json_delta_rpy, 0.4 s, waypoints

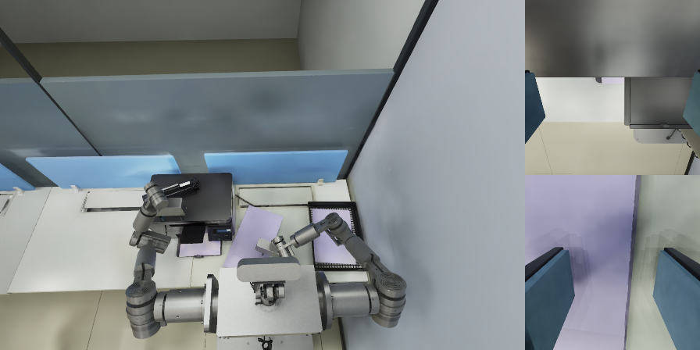R 285 -27 28, 6 13 -99, -36 -92 -14, 45. L 393 408 302, 2 1 -100, 0 -100 -1, 82. Camera -103 21 1447, 53 -2 -85, -3 -100 0

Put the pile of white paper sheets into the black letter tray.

{"right": {"position": {"x": 0.8, "y": -0.4, "z": -7.4}, "rotation": {"roll": 0.0, "pitch": 0.1, "yaw": -0.1}, "grip": 0.55}}
